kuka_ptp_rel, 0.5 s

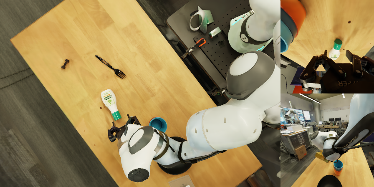R joints 32 54 -29 -93 -8 132 115, 642 -16 84, -9 -49 -86, 99 -13 -2, 65. Camera 545 -34 1166, -3 -3 -100, -81 58 1

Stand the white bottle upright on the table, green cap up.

PTP_REL {A1 -0.44, A2 2.39, A3 -0.45, A4 1.41, A5 0.32, A6 0.48, A7 0.12}
GRIP(64.1)
